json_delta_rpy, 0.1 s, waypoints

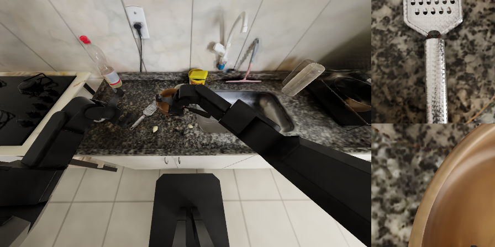R 563 103 57, 12 49 -86, 99 -2 13, 45. L 509 307 101, 42 -27 -87, -54 -84 0, 99. Base. Camera 219 24 520, 50 0 -87, -1 -100 0

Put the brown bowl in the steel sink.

{"right": {"position": {"x": -3.1, "y": 5.5, "z": -1.5}, "rotation": {"roll": -0.1, "pitch": 0.0, "yaw": 0.0}}, "left": {"position": {"x": -0.6, "y": -0.2, "z": -0.4}, "rotation": {"roll": 0.0, "pitch": -0.6, "yaw": -0.5}}}
